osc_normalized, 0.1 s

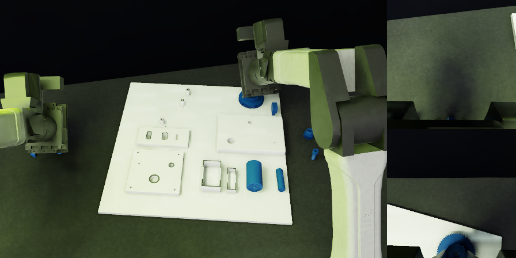R 547 -259 32, 70 -1 -71, -1 -100 0, 30. L 474 205 19, 64 -11 -76, -17 -99 0, 31. Camera -131 12 717, 65 -12 -75, -19 -98 0

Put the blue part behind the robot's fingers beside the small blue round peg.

[-0.004, -0.001, 0.062, 0.000, 0.000, 0.000, 1.00, 0.000, 0.000, 0.000, 0.000, 0.000, 0.000, 0.16]
